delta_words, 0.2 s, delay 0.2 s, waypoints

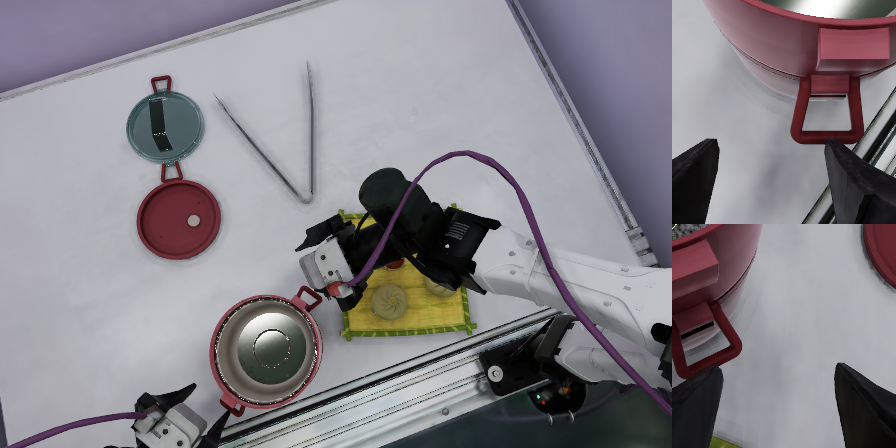R -40 638 81, -86 42 -29, -41 -24 88, 61. L -184 646 -108, 48 54 69, 82 0 -57, 60. Camera 755, 0 97 23, 100 0 0

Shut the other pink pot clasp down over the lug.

R left 6 down 12 near 5 tipaway 0 close 1 L right 5 down 14 away 11 tipaway 0 open 1
